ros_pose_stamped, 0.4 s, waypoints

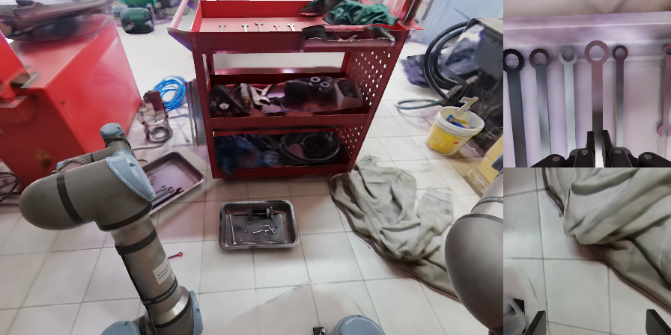R 223 -717 271, 0 38 -93, 0 -93 -38, 88. L 635 463 75, 1 -1 -100, 76 65 0, 10. Camera -106 -15 959, 69 -3 -73, -3 -100 1
right_pose: {position: {x: 0.2229, y: -0.7173, z: 0.2713}, orientation: {x: -0.981, y: 0.002, z: -0.001, w: 0.193}}
right_gripper: {position: 0.0876}
left_pose: {position: {x: 0.6350, y: 0.4630, z: 0.0751}, orientation: {x: 0.418, y: 0.908, z: -0.002, w: 0.005}}
left_gripper: {position: 0.0099}

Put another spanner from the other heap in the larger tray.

right_pose: {position: {x: 0.2230, y: -0.7173, z: 0.2712}, orientation: {x: -0.981, y: 0.002, z: 0.000, w: 0.194}}
left_pose: {position: {x: 0.6353, y: 0.4636, z: 0.0534}, orientation: {x: 0.418, y: 0.908, z: -0.002, w: 0.005}}
left_gripper: {position: 0.0000}
